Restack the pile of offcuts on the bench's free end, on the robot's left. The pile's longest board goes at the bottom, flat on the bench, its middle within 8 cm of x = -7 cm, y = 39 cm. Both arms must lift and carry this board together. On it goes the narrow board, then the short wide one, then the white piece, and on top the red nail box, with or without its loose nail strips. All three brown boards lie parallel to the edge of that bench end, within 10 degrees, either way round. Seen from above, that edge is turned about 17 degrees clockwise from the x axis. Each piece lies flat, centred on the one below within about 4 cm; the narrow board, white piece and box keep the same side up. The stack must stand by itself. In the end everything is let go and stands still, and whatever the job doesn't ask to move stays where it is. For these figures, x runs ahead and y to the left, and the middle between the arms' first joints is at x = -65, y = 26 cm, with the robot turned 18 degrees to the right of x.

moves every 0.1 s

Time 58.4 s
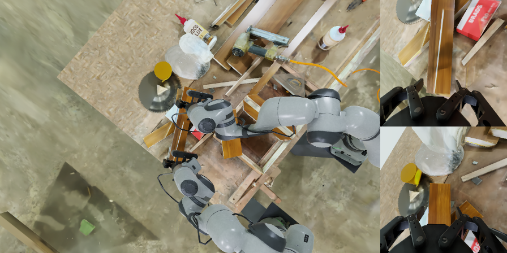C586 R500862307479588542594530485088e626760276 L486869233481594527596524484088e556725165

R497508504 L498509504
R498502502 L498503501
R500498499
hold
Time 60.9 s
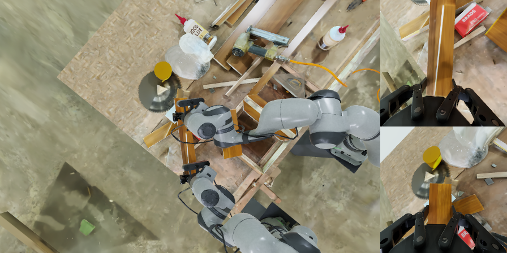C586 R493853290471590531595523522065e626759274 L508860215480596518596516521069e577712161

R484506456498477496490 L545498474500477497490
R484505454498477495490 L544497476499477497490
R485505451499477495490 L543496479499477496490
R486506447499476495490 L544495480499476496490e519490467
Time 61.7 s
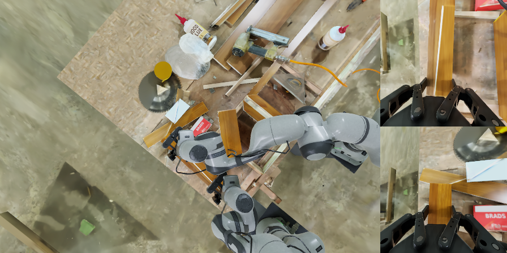C586 R485862247469595509564514575065e621777263 L543862197484599503565508575069e593706147

R500523472499493498490 L512519488501492499490
R500523486499496499490 L506521495501496500490
R499517498 L500518501
R498512500 L498515502
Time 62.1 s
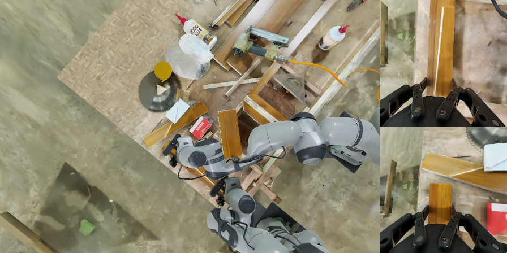C586 R485871241471595506560513579065e620785258 L546870194484599503561507579069e586708155

R498506501 L497509501
R499505500 L498507501
R500503500 L499503501
R500503500
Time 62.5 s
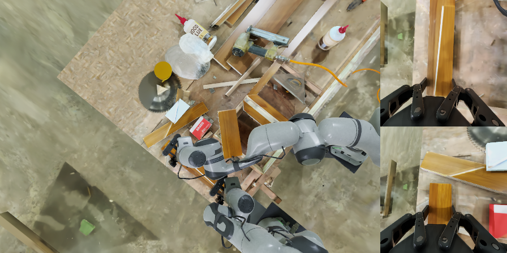C586 R485872241470595506560514579065e621787258 L546873194484599503561507579069e583709159

R500502500
R500502500
R500502500
R500502500
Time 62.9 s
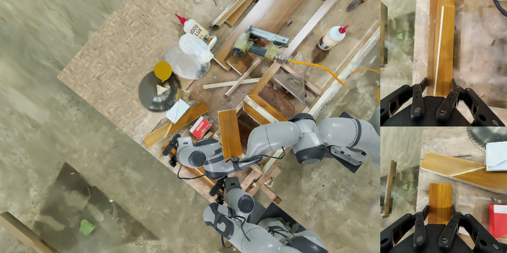C586 R485872241470595506560514579065e621787258 L546873194484599503561507579069e583709159

R500502500
R501502500
R501502500
R501502500
R501502500
R501502500
R501502500
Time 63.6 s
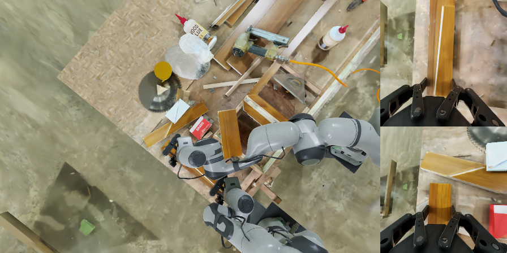C586 R485872241470595506560514579065e621787257 L546873194484599503561507579069e583709159

R501502500500500500523 L500499500500500500519
R501501499500500500523 L500499500500500500519
R504487499500500500523 L500485500500500500519
R505470501500500500516 L500472497499500500513
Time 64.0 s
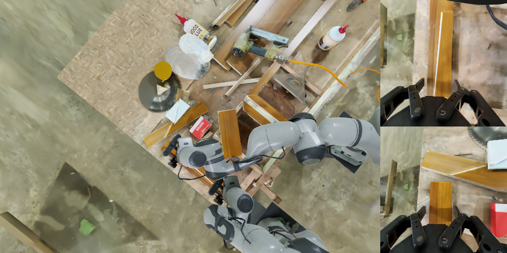C586 R485870240470595506560514579085e621783259 L544869196484599504561507579086e585708156

R517457510501499499507 L492464494499502499500
R527458515501498499500 L482468495499504499500e531492460
R540463522501496500500 L470479501498505499500
R546464527501494500500 L466488503498505499500
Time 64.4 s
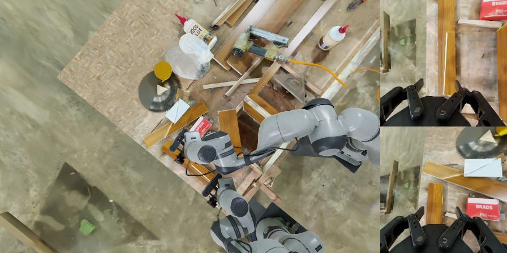C586 R496853248470595506557513581088e627756269 L534857197484599505565507575088e595705143

R550464529501494500500 L465492503498506498500
R548463528501494500500 L466492503498506498500
R549465525501494500500 L468491508498507498500
R550466524501493499500 L467493512498509498500
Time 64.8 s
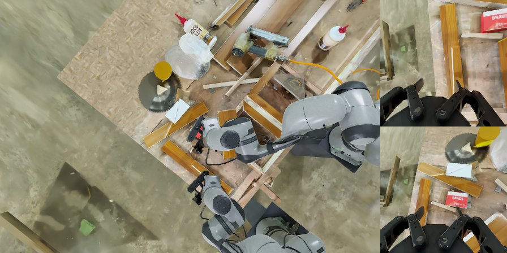C586 R516838260470595505550511586088e644732278 L518852200485599505573508568088e591706148

R553469523501492499500 L463495520498512498500
R555470521501491500500 L459495528498515498500
R559474516501490500500 L458497538497518498500
R561477514502489499500 L459499542497520497500
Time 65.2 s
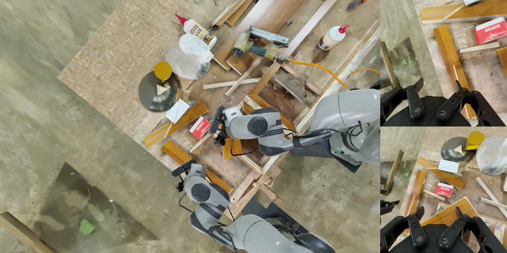C586 R538827269470595503538509592088e665716276 L500850214487599505587509548088e585710163

R562482510502487499500 L463500547497521497500
R564485507502487500500 L465500548497522497500
R564489504503487500500 L473501553497524497500
R540493500502491500500 L488503531498514497500
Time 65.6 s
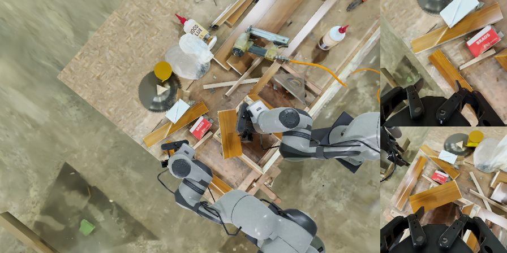C586 R563821272470595501521506598088e686706256 L486850235491599505598508517088e576719178

R540494498501491499500 L490503532498514497500
R552496503502487498500 L492502544498523497500
R568491506503485499500 L492505564497527497500
R567490497503485500500 L499509564496527497500
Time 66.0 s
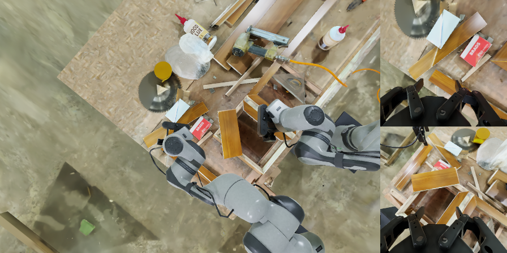C586 R584818273472596499503502600088e704707239 L484851257494600505598506482088e570729188

R565493500502486500500 L501507559496526497500
R555495504502488499500 L502504558496526497500
R545495500502490499500 L501506559496527497500
R522498499501495499500 L502507549497522497500
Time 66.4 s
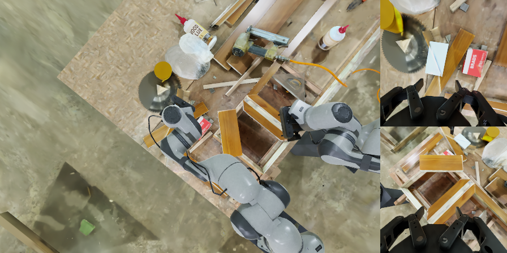C586 R605816273472596497487500599088e724713230 L485853283498600502583503445088e564745198

R509500501 L500505540497517498500
L499501517498509499500
L500500503
L499499493
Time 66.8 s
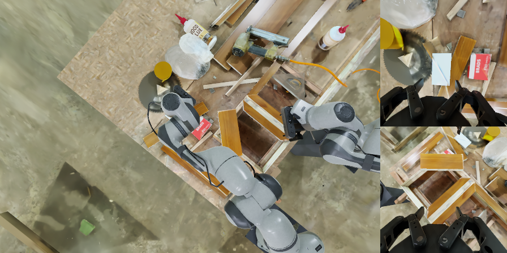C586 R605816273473596496487500599088e726714230 L484854292499600501576501436088e561755202

L500500495
L502501496
L502501496
L500500497
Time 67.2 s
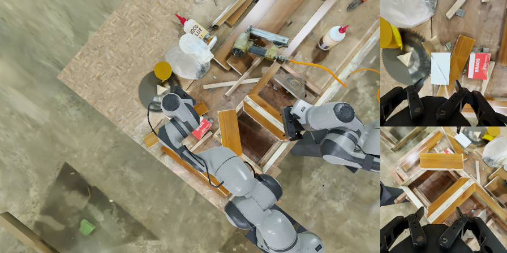C586 R606816273473596497487500599088e726714230 L485854291499600500576501436088e561754202

L500499499
hold
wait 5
L500512501
L499525502
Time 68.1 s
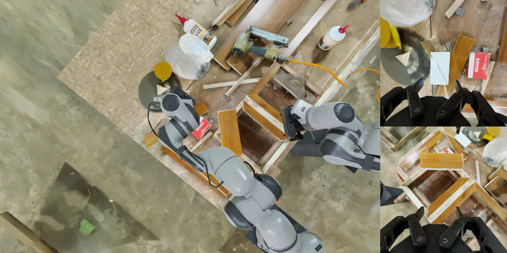C586 R606816273473596497487500599088e726714230 L485857290500600500576500435088e560755202

L498530503500500499500
L498525503
L499515502
L500514502
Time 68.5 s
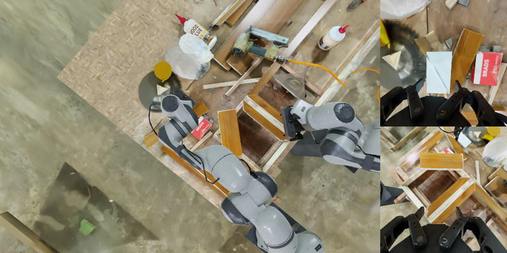C586 R606816273473596497487500599088e726714230 L485867291501600499576499435088e559761204

L499509502
L499504502
L499499501
hold
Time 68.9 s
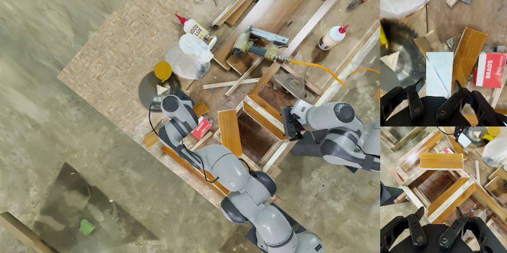C586 R606816273473596497487500599088e726714230 L485868291501600500576499435088e558763204

hold
hold
L500500500500500500460
L500500500500500500460
L500499500500500500460
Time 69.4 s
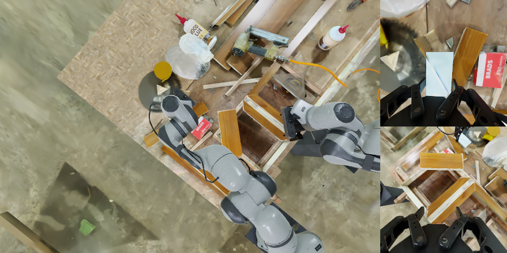C586 R606816273473596497487500599088e726714230 L485868291501600500576499435071e558763204

L500499500500500500460
L500499500500500500460
L500500500500500500460
L501487499500500500460
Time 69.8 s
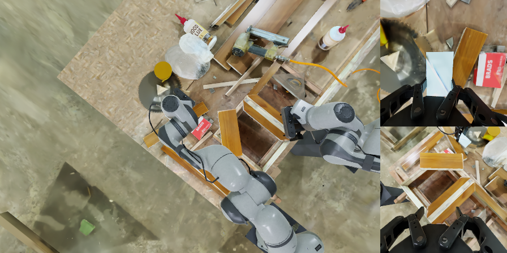C586 R606816273473596497487500599088e726714230 L485868291501600500576499435066e559761203

L503475499
L514463493500495500490
L523461488500492500490
L536458482500489500490
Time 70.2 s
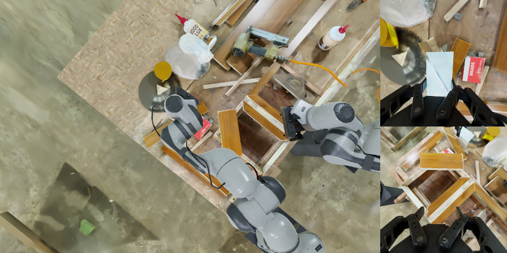C586 R606816273473596497487500599088e726714230 L491852288501600500582499442066e564747199

L541454479500486501490
L548459475500484501490
L552466474500483501490
L556479473500482501490
